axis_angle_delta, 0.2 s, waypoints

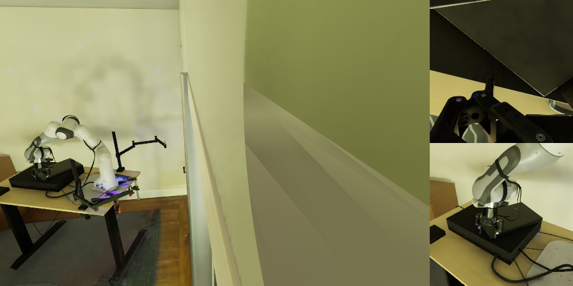R 575 104 15, 1 20 -98, -97 -25 -6, 75. Camera -1207 1595 1154, 14 -90 -41, -99 -15 0

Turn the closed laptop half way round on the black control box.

position: 4.1 -2.4 -0.2; rotation: -0.41 -0.18 -0.89 5.4; gripper: 7.5
